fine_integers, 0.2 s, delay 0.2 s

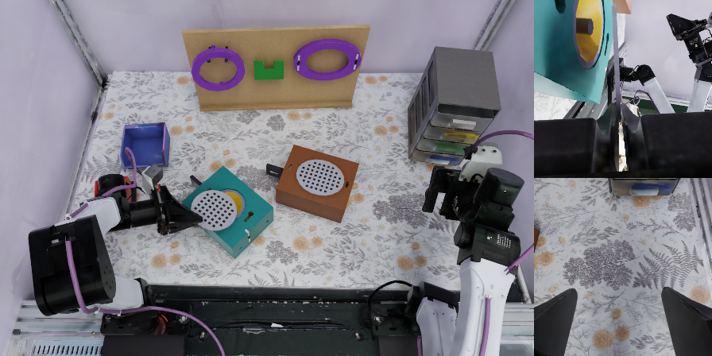R 228 -360 202, 82 -11 -56, -13 -99 -1, 79. L 206 193 124, 31 -92 -25, 8 -24 97, 3. Camera -173 12 972, 50 2 -87, 1 -100 -2
22820,-36034,20156,27155,-1877,14486,7930,20560,19301,12439,18085,2989,2287,298

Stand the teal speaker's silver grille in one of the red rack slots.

22823,-36031,20168,27155,-1877,14490,7972,22169,24270,15167,21764,3074,3271,0
